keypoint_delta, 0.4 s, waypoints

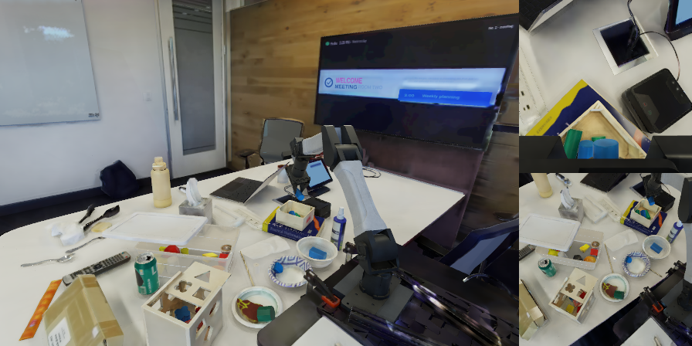R 187 461 1073, -3 81 58, 96 -14 25, 25. Camera 649, 1 33 94, 100 -3 0

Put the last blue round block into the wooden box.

R506568511537514481516513473
